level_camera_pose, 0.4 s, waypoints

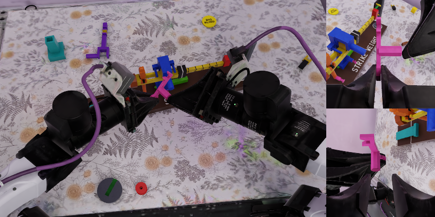R 27 572 284, -76 31 57, 47 87 15, 34. L -30 588 297, 78 14 61, 63 -18 -76, 6. Camera 813, -1 91 42, 100 1 0
R507643321424531557547587515034 L492647324578514561563482424006

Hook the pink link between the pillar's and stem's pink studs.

R503642324423529557545588516034 L493647324578514561562483424000
